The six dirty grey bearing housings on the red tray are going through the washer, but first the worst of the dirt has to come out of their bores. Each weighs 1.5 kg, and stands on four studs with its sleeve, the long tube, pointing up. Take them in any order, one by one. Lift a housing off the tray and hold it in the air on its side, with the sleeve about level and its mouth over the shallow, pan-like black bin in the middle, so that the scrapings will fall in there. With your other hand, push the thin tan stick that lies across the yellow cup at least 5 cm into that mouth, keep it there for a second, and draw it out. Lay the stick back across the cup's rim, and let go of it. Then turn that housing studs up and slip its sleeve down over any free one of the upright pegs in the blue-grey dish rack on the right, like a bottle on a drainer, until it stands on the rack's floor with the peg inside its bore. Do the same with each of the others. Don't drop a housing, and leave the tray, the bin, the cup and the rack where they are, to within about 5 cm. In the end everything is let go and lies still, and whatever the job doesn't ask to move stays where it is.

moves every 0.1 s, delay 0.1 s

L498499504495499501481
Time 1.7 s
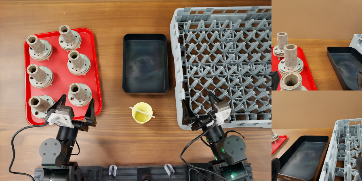C572 R550677302466504594593516533095 L455678302521506598597488480095

L497498509490499502481
L494492514485498504490
L492479517485497505500
L490476519484497506500
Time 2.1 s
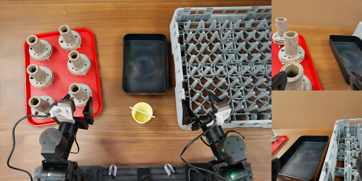C572 R550677302466504594593516533095 L454683304520525595598486483077

L489479519484497507500
L488481518484496507500
L488482517485496508500
L487485515485496508500
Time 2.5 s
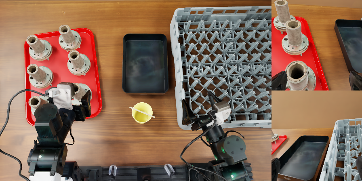C572 R550677302466504594593516533095 L453682309517551585598487488077

L487487513485496508500
L488490510484496508500
L489491509485496508500
L491489509493497506500
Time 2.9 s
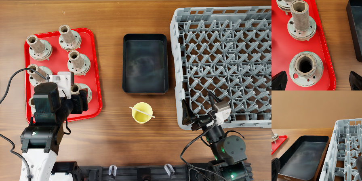C572 R550677302466504594593516533095 L449684310511573568599490494077

L492490508495498506500
L494492505493499505500
L494493506491498506500
L495491508495499505500
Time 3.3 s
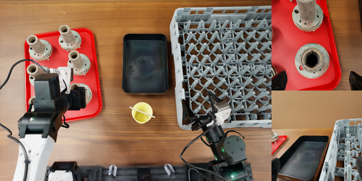C572 R550677302466504594593516533095 L447686310506582557600494498077

L495492508495499505500
L495493506494499504500
L496492507497499504500
L497489508501500503500
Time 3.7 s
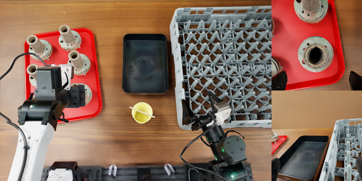C572 R550677302466504594593516533095 L446688310503588547600497500077

L498488507503500502500
L499488507503500502500
L499489507503500502500
L499489507503500502500
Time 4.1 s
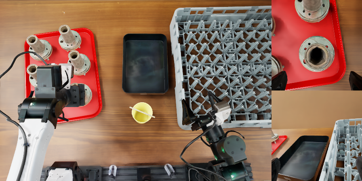C572 R550677302466504594593516533095 L446687310502589546600498500077

L499491505
L500495503
L500498501
hold
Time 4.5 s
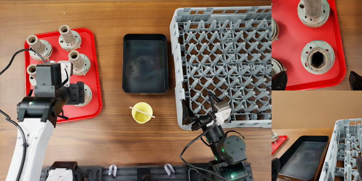C572 R550677302466504594593516533095 L446685311501588548600499500077

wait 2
L500507502
L500514505
L500528508
L500543506
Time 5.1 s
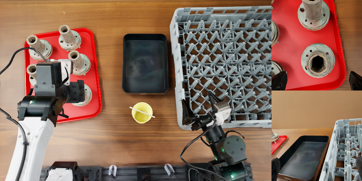C572 R550677302466504594593516533095 L445685314501586551600499500077

L500541498495500500500
L499541496495500500500
L499538498
L499537496496500500500
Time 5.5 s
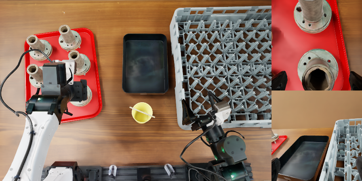C572 R550677302466504594593516533095 L446695318501586551600500499077

L499536492495500500500
L499531494497500499500
L499529493497499499500
L499527491496499499500
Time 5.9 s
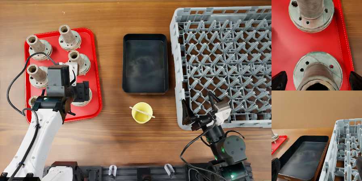C572 R550677302466504594593516533095 L446702319501586551600500499077

L499524492496499499500
L499520492497499499500
L499519492
L499519491
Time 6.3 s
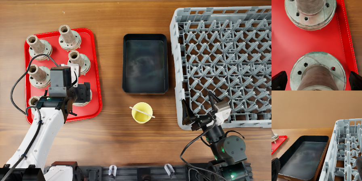C572 R550677302466504594593516533095 L446706319501587550600500499077

L499520491497500500500
L499521491497500500500
L498518491497499499500
L498515490497499499500
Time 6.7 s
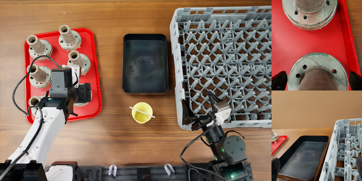C572 R550677302466504594593516533095 L446709319501586550600500499077

L499513490497499499500
L499512491
L499512491
L499512491
L500510492
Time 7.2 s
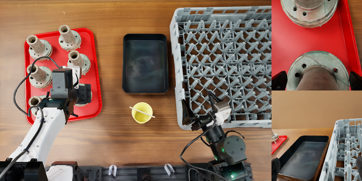C572 R550677302466504594593516533095 L446711318501587549600500499077

L500505496
L500502499
hold
hold
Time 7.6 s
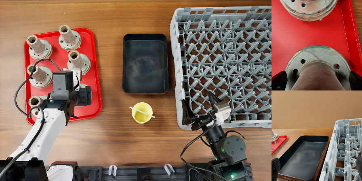C572 R550677302466504594593516533095 L446712317501588548600500499077

hold
L499500499500500500460
L499500500500500500460
L499500500500500500460
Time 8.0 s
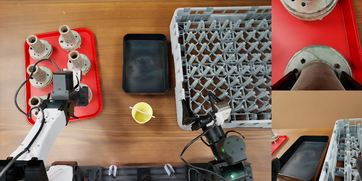C572 R550677302466504594593516533095 L446712317501588548600500499051

L499499500500500500460
L499499500500500500460
L499499500500500500460
L499490500502500500490
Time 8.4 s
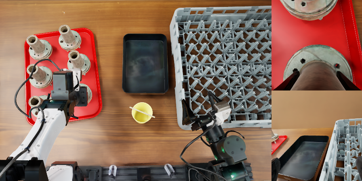C572 R550677302466504594593516533095 L446712317501588548600500499046

L500480501505500500490
R497499502498498503500 L501465502508500500490
R494498504496496506500 L502450504512499500490
R493498504495495507500 L503445511516500500490
R488495506493492512500 L510437524519500494490
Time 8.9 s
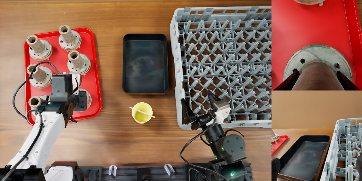C572 R549678303465505594593518533095 L446712310501591542600499499046

R484488508492488516500 L517429533521500487490
R486490505493490513500 L516432534520500488490
R489487501496492509500 L513433538522500491490
R492481499502495506500 L508433542524500494490
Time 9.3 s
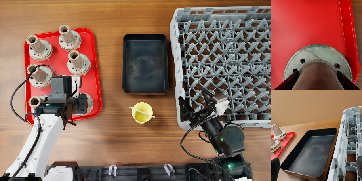C572 R547681305458511590588531537095 L448711307506592538600493500046

R496481500503497505500 L506434540524499496490
R498482501503499504500 L505436539523500497490
R498484501502499503500 L505437538523500497490
R493484505498495507500 L515434539520500489490
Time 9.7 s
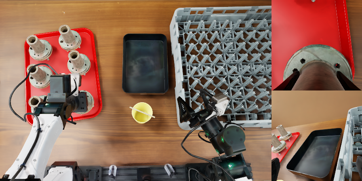C572 R545679305456509589586534539095 L448708309508591542600491500046

R487487508494491512500 L524438536515501482490
R483492510489488515500 L531446530510502476490
R480496508486486517500 L535457523505503473490
R479494507486485518500 L537464519501503471490
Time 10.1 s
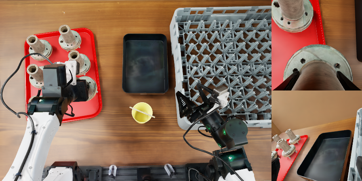C572 R542674308448508585578545543095 L454694318520583552597477500046

R479493507486485518500 L539466520500504470490
R479494506485485518500 L540464521500504468490
R479494506484485517500 L542461521501505467490
R480494505484485517500 L543460521502505466490
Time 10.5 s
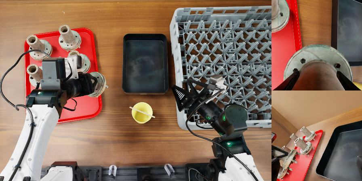C572 R536673312435510576562564545095 L462691320538579548589455503046

R481494505484485517500 L545460521502506465490
R482496505484485516500 L547460519501508464490
R482497505483485516500 L550460516500511464490
R482498504482485515500 L552461513499513463490
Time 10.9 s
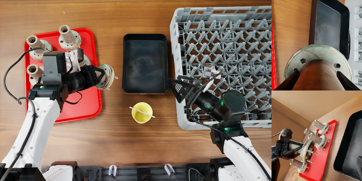C572 R531672316424510564544581540095 L470687326555567549575434505046

R483497503482485515500 L554460511499514463490
R484499503482485514500 L557461508499516462490
R484501503481485514500 L556463503498517462490
R485503503480485513500 L555469497495519462490
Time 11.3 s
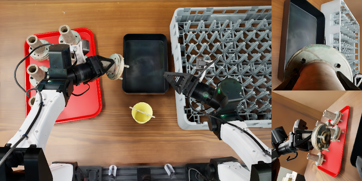C572 R526672319414508550526592530095 L480682335572548550555417502046

R486503502481486512500 L551479490491519464490
R489502499485489508500 L540490482488518473490
R490502498487490507500 L535497479485518477490
R491501499489491506500 L530496482489516480490
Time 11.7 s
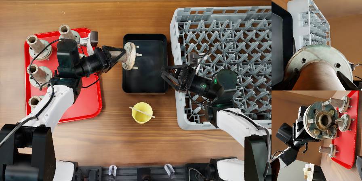C572 R522673321408505539512598516095 L491677339586525545529404497046

R491503501489492505500 L528493487492514482490
R492503500490493504500 L524493486492513485490
R494501499493495503500 L520496485493512488490
R494501498494495503500 L518499486494511490490
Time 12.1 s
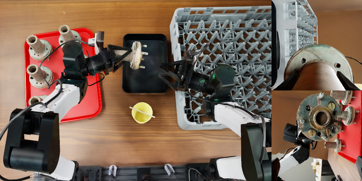C572 R520673323405503532506600507095 L497675340591512539514401499046

R494502498494495503500 L517500488494510491490
R493502499494495503500 L517500490495509492490
R492503499494495503500 L517500492495508492490
R493502498495496502500 L514500492496507494490
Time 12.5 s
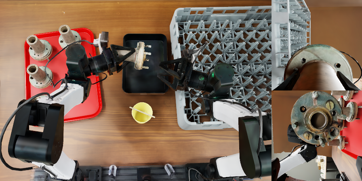C572 R520674324404501529502600502095 L500674339594504534505400500046

R495502497496497501500 L510501493496505496490
R496501497498498500500 L507500494498504498490
R496501498 L506498495500503499490
R496501498 L506498495
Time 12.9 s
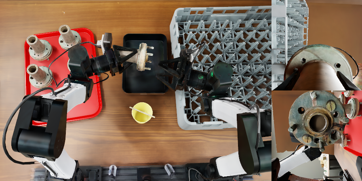C572 R519674324404501527500600499095 L502675338595502531501400505046

R497501498 L506497496
R498501499 L505498496
L504498497
L502499499
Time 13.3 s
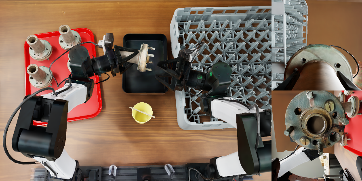C572 R518674323403501526501600498095 L503674337596502529501400504046

hold
hold
hold
R495498499 L502500500
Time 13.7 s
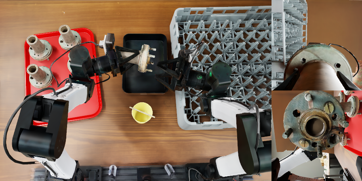C572 R518674323403501526501600498095 L503674337596502528501400504046

R490497498 L505500499
R487497498 L509500497500501500490
R487496500 L512500495
R490496502501503500500 L513500494500502500490
